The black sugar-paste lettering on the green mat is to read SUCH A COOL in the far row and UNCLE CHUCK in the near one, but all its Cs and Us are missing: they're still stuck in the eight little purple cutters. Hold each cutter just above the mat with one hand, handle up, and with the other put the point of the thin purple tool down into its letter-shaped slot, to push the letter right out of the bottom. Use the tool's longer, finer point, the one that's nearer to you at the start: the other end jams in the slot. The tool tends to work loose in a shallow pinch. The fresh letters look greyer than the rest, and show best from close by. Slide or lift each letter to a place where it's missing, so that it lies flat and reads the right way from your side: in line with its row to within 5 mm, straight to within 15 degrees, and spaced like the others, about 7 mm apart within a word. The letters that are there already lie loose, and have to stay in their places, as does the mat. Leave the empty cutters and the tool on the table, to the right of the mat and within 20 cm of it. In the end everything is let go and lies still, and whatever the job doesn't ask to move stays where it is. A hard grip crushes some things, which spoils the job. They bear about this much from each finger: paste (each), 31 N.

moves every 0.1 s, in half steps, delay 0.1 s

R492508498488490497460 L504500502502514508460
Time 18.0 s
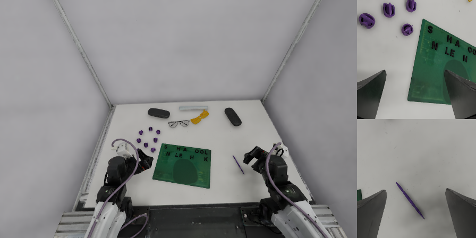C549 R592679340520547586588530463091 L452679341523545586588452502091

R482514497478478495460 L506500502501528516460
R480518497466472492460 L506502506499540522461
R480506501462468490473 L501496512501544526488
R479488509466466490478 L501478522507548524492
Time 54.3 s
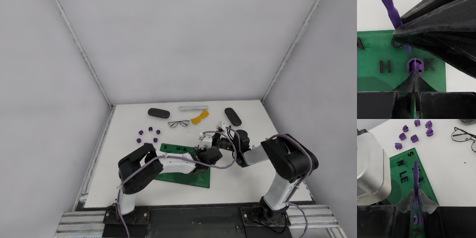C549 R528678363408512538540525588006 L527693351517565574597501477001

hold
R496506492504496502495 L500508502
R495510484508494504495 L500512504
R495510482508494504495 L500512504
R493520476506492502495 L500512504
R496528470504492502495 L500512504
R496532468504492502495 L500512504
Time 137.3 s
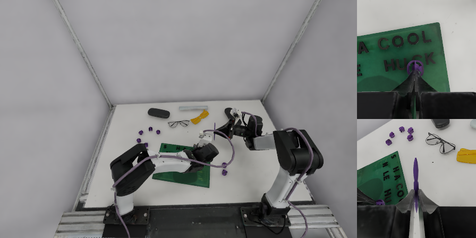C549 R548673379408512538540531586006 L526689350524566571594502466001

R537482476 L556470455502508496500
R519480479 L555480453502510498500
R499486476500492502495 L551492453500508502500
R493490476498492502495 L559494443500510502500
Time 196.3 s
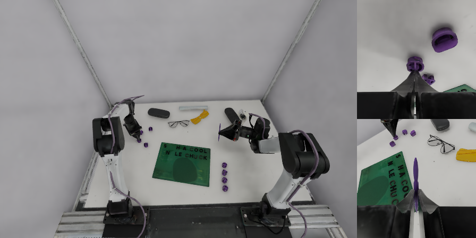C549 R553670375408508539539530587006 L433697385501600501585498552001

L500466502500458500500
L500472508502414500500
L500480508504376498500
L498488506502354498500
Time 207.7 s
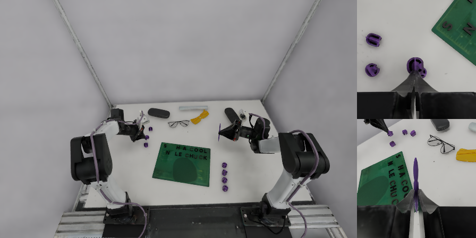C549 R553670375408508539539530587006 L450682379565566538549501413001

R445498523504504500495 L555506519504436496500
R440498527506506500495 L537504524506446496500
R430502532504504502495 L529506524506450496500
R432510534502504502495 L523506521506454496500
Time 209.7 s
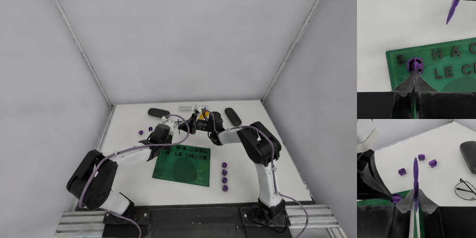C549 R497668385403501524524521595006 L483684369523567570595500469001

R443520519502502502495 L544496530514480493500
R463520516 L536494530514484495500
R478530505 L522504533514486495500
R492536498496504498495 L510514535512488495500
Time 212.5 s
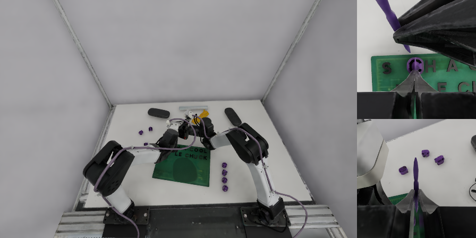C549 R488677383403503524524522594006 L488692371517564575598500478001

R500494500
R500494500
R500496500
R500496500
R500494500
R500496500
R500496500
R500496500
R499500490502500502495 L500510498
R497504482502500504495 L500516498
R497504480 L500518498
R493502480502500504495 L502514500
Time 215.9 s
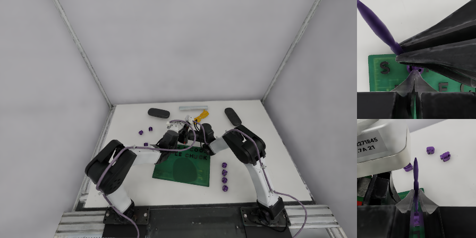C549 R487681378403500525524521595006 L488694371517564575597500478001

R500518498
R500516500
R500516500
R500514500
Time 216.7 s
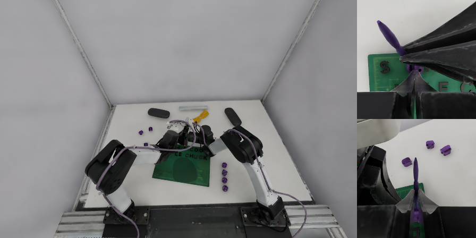C549 R487685377403501525524523594006 L488695371517565574597500478001

R502522498496500496495 L500496504
R504528498494500494495 L500496504
R504534496492500494495 L502496504
R506536496492500492495 L502496502
R506540494490500491495 L502496504
R506546492489500489495 L502496504
R508548492489500489495 L502496504
R509554490487500487495 L502496504
R511560491485500487495 L502496504
R511560489485500485495 L502494504
R511566489483498485495 L502494504
R513570487483498483495 L502494504
R513572487481498483495 L502494504
R513578485479498481495 L502490506504500498500
R513584483477498481495 L503484510
R515586483477498481495 L503484510506500498500
R515592481475498479495 L503484510506500496500
R517596479473498477495 L503484510506500496500
R517598479473498477495 L503484510506500496500
R517600479473498477495 L503484510506500496500
R517602479473498477495 L503484510506500496500
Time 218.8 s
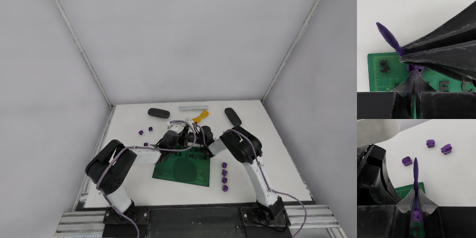C549 R487686377403501525524523594006 L488695370517565574597501477001

R519604477471498476495 L503484510506500496500
R519608477471498474495 L503484510506500496500
R519610475471498474495 L504484508504500496500
R519614475469498474495 L504484508504500496500
R519616475469498472495 L504486508
R521620473467498472495 L504486508
R521622473465498472495 L504486508
R522624471466498470495 L504486508
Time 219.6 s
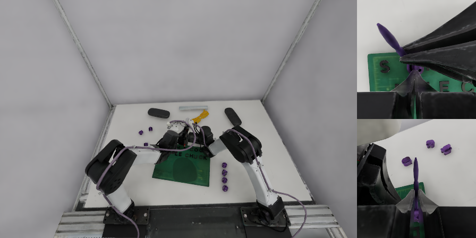C549 R487686377403500525524523594006 L488695370517565574597501476001

R522628471464498470495 L504488506
R524630469464498470495 L504494502
R524636467462498468495 L504496502
R524642465460496466495 L504496502
R526642465460496466495 L504496502
R524642465460496466495 L504496502
R524642465460498466495 L504496502
R526642465460498466495 L504496502
R526642465460498466495 L504496502
R526642465460496466495 L504496502
R524642465460496466495 L502496502
R524642465460496466495 L502496504
R524642465460498468495 L502496504
R526642465460498466495 L502496502
R524642465460496466495 L502496502
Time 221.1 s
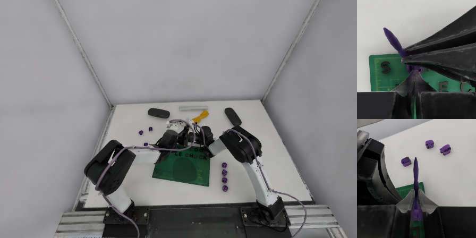C549 R487686378403500525525522594006 L488694371518564575597500477001

R526642465460496466495 L502498502
R524642465460496466495 L500498504
R500500500500500500495 L500500500
hold
R500504500
R500512496 L500504496
R500500496494496496495 L500510492
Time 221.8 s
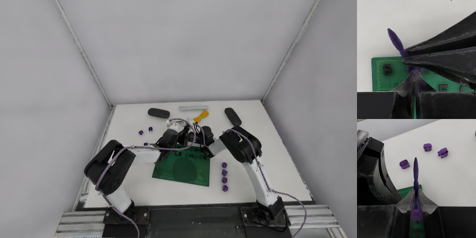C549 R487685379404498527526521594006 L488692373517562577598501478001

R500482496492496494495 L499516486494504502500
R500466500492496494495 L499516486494504502500
R500454504492496494495 L499516488494504502500
R500444506496496496495 L497516488494504502500
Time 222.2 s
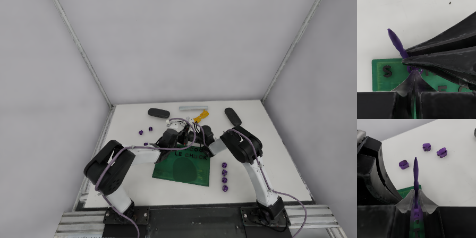C549 R488684379404500528527522594006 L488691373518561577598500478001

R498448504498494498495 L495522486492502504500
R497438518502494500495 L491510487490502505500
R496426534504492502495 L491494489490500507500
R496426532506492504495 L488494491490500507500
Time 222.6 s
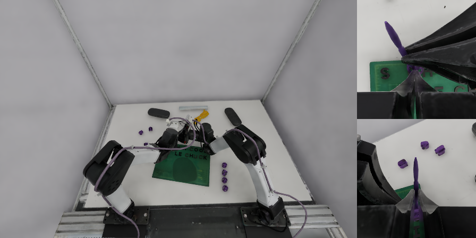C549 R488683380404504528528526592006 L489690373520560578597498477001

R497428526508494506495 L493498490492500508500
R501442516508498504495 L495510484490502507500
R501450512508500504495 L495520480488504507500
R501452514508500504495 L495520480488504507500
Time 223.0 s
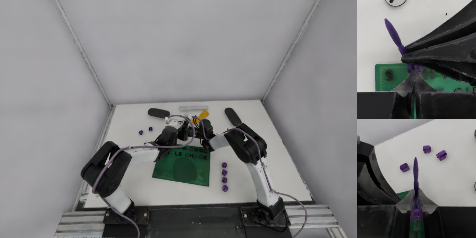C549 R487680382403504525525526593006 L488687375518559579598498479001

R501450514508500504495 L495520480488502507500
R501452512508500504495 L495518480488502507500
R501452512510500505495 L495520480490502507500
R499458510510500505495 L493524480490502507500
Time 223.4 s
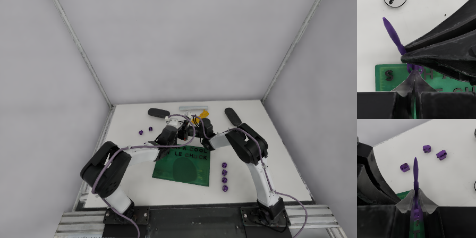C549 R488679382403505525525527593006 L489686375519559579598498478001

R498466508510500505495 L491532478487502509500
R498470506512500507495 L491536478487502509500
R498470506512500507495 L491534478487502509500
R498470508512500507495 L491534479488502507500
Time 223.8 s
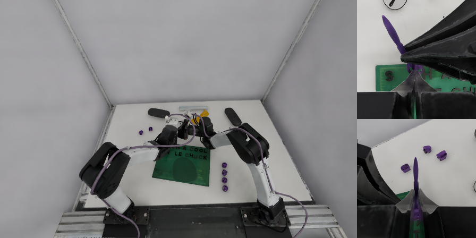C549 R488678382403506524525528593006 L489685375519559579598498478001

R498470508512502507495 L491532479488502507500
R498470508512502507495 L491530481490514507500
R498472508512502507495 L491530481490526507500
R498472508512502507495 L491530479490538507500
R498472508512502507495 L491532478488546505500
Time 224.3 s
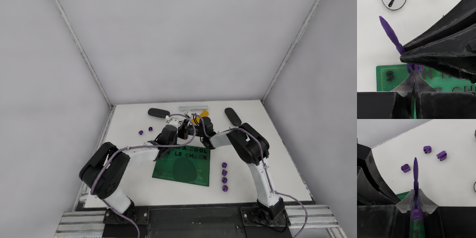C549 R488678382403505524525528593006 L489685375521559578597499475001

R498478506510500505495 L491538474488538505500
R498486502 L492544470488528505500
R496492498 L494548466486520507500
R496494498 L494550464484514505500
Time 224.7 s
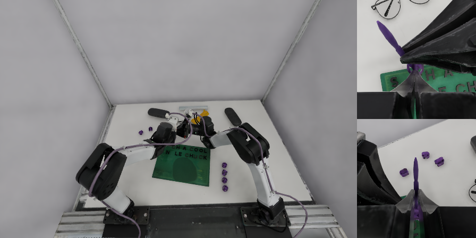C549 R488676383403502525525524594006 L488683377530557576593500463001

R496494498 L494550464484512505500
R496494498 L494550464484512503500
R498494498 L492550464484512503500
R498494498 L494550464482512503500
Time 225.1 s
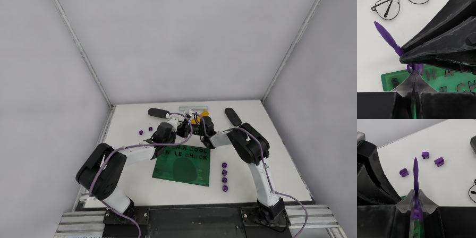C549 R488675384403502525525524594006 L488683377530557576593501462001

R498496498 L494550464482498503500
R498496498 L494552466482486503500
R498496498 L494552466482474503500
L494550468482466503500
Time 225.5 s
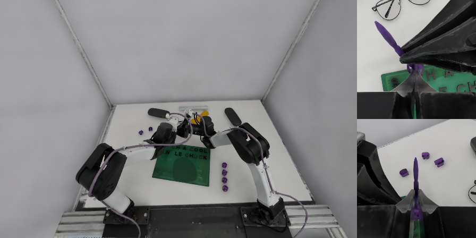C549 R488675383403502524524523594006 L488683377528556578594501465001

L494552470482474503500
L493552472480484503500
R500502504 L493554472480492501500
R500502504 L493552472480496503500
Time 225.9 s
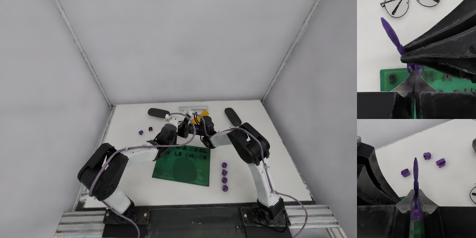C549 R488675383403502523523523595006 L489682376519556581597501476001

R500502504 L495552472480498505500
R502502504 L495554472482500505500
R502502504 L495552472482502505500
R504534496488502493495 L499530486490500499500
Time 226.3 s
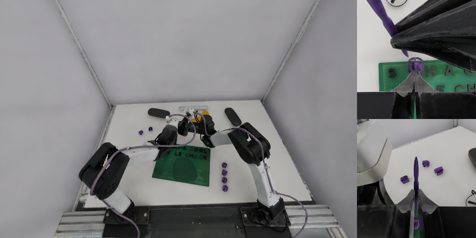C549 R487667385403496525524518596006 L488686374518561577597501477001

R505578486477498487495 L492512498
R505578486477498487495 L490514497
R505578484477496487495 L490512497
R505574484479496487495 L492510500
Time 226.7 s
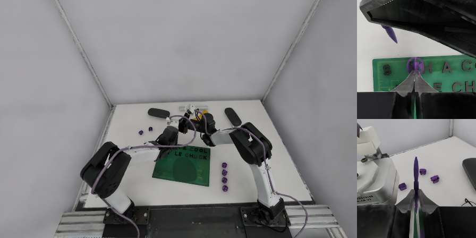C549 R487665386404494526525516595006 L489688372518563575597499478001

R505566488481496489495 L494502504
R503554490484496491495 L498492508
R501542490488496493495 L501484512508500498500
R501532490492496494495 L505476518510498497500
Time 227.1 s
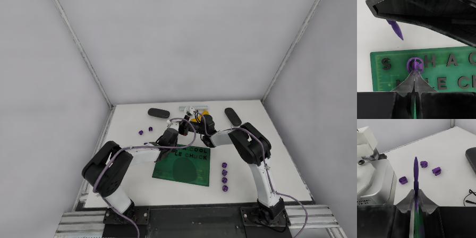C549 R488670385404498526525521594006 L488692370518567572597501476001

R500524492494498496495 L505474518512498495500
R502514496 L507474520510496495500
R500506498 L507476518510496495500
L505478516510496495500
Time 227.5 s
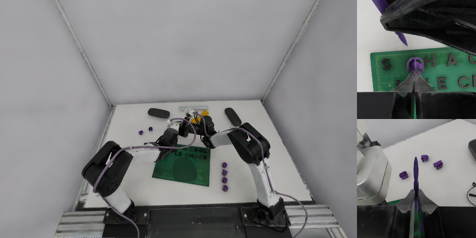C549 R488674384403501526525524594006 L488692370518567572597501475001

L503480514508496494500
L501482512506496496500
L500488506
L500490504
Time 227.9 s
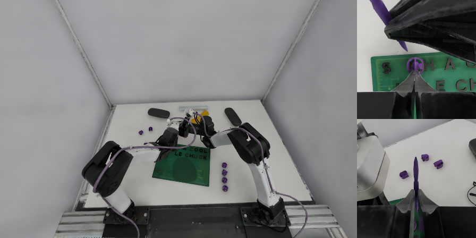C549 R488674384403501526525524594006 L488691371518564574597500476001

L500490504
L502490502
R503490514502498500495 L502492502
R505480528 L502496502
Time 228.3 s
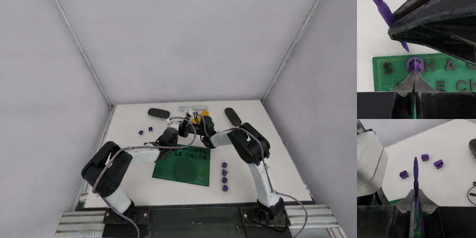C549 R488674384403501525525524594006 L488690372518564575597501476001

R533478524 L500492498498500500500
R561472521 L496486496496500502500
R565472513 L496486494
R578470498504504502495 L496478498
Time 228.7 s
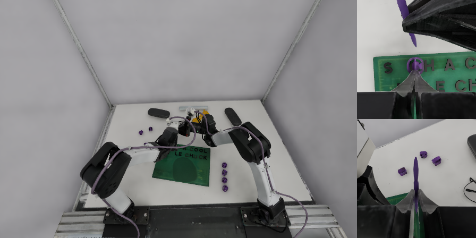C549 R492676386403504525525526593006 L488689372518564575597500477001

R577450486508502504495 L498478500498498502500
R583432480512502505495 L496478500
R569424490516502507495 L496484500
R573432492516502507495 L513490491498500502500
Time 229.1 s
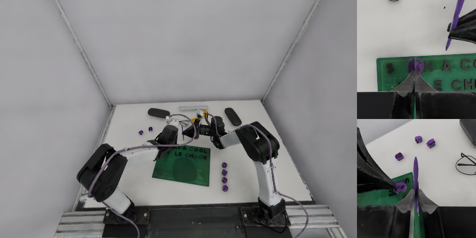C549 R505679383404508527528531591006 L488685372518563576597500477001

R575444488514502505495 L527496481496504502500
R587456481510502503495 L541498474496506502500
R573454488510502503495 L543498474496508502500
R573448488512502505495 L554502471496510502500
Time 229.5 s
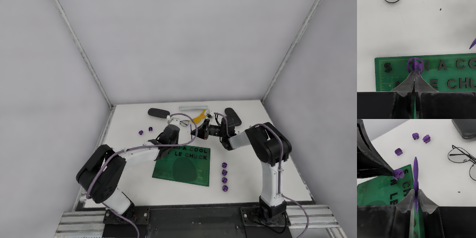C549 R517677381405508530531532589006 L491683371519562576597499477001

R573452484512500503495 L560506467496510504500
R585460478510500503495 L570510462496512504500
R573460486510500501495 L562516465496510506500
R573458488512502501495 L558524465494510508500
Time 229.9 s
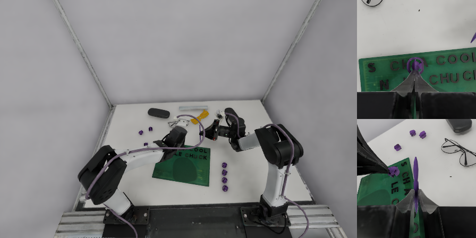C549 R530676379406508532533534588006 L500680367524560576596498471001

R573462484512502501495 L556530463491510510500
R585468480508504498495 L566528459491512510500
R573470486508504498495 L556526465494510508500
R565468491508504498495 L560526461494510508500
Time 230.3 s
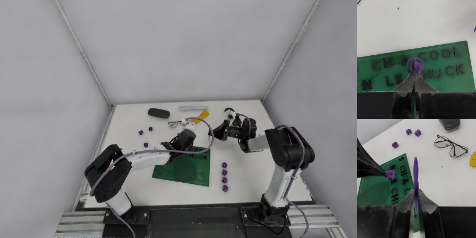C549 R542674378407508536537534587006 L510680363528561574594498466001

R557472491508504498495 L564528459493510510500
R559476491506504498495 L572526456493512510500
R544478492506504498495 L581528452493516510500
R522478493508500498495 L577530450493514510500
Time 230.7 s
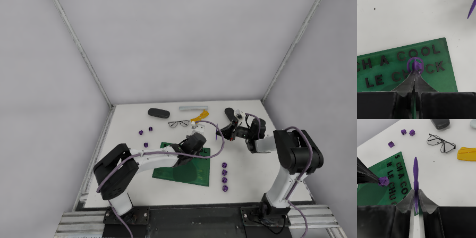C549 R551672377409508540540533585006 L521680358533561572592497460001

R504480492508498498495 L571530454493514512500
R500482494506496498495 L575530454495514510500
R500480496506498498495 L577528452495514510500
R500480496508498498495 L577528454497514510500
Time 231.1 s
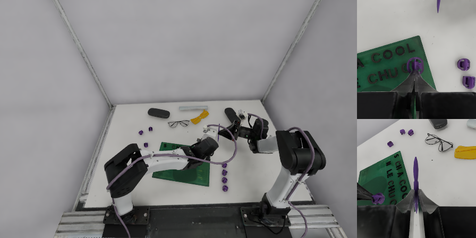C549 R553672377409508540540533585006 L533680352539561569588497453001

R502480498508498500495 L578530456498514506500
R502486498 L572534460498512506500
R502496500 L552536469498508506500
L531550480498506508500
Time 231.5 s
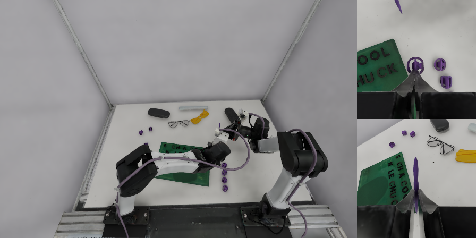C549 R552670376408507539539530587006 L546680347544560567585496447001

L511560487498502508500
L503564490498502508500
L502562492500502508500
L497560490498502508500
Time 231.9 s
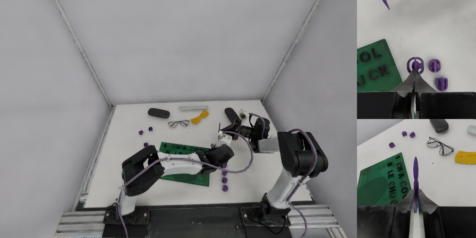C549 R553669377408507539539529587006 L548683347545560566584496447001

L493564488497502510500
R500504500 L487566485497502512500
R500504500 L485572483495502514500
R500506500 L483574483495502516500
